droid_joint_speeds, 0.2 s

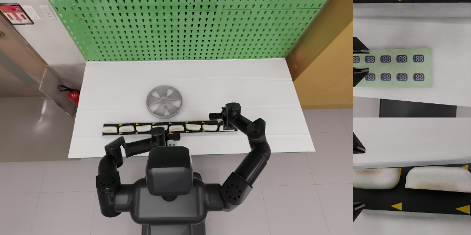R joints -78 -43 121 -68 -17 24 51, 497 -391 120, -1 -16 -99, 100 0 -1, 65. L joints -44 21 -86 -90 -5 72 -50, 372 75 43, -1 0 -100, -100 -7 1, 20. Camera -23 -20 1427, 40 -1 -92, 0 -100 1

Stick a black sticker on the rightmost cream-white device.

[0.00, 0.00, 0.00, 0.00, 0.00, 0.00, 0.00, 0.38, 0.04, -0.03, 0.01, 0.09, 0.00, -0.07, 0.04, 0.81]
